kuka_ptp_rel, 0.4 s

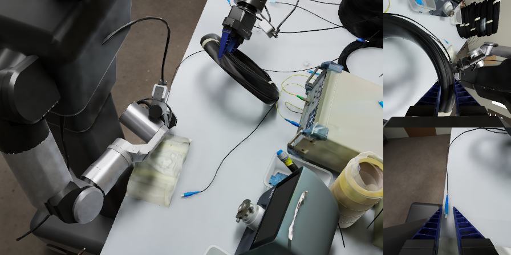R joints -23 -19 69 -100 -39 50 -117, 112 147 12, -13 69 -72, 99 11 -8, 29. L joints -21 67 -11 -82 120 95 112, 281 253 232, -16 -80 -58, -36 -50 79, 30. Camera 407 -479 1004, -16 52 -84, 96 29 0

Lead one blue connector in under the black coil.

R: PTP_REL {A1 0.13, A2 -0.17, A3 -0.03, A4 0.12, A5 -0.13, A6 -0.38, A7 -0.18}
R: GRIP(0.0)
L: GRIP(0.0)
